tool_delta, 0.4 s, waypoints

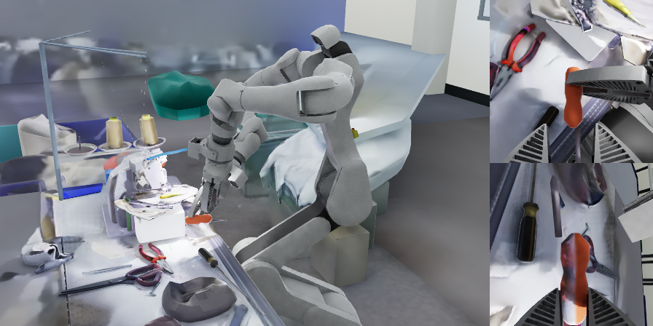R -160 759 1565, -50 55 -67, -48 -82 -32, 28. L -108 682 1508, -17 95 27, 44 -17 88, 49. Base. Camera 871, 0 34 94, 100 0 0

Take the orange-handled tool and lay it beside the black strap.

R505496503500500500473 L500500500500500500501 B500500501
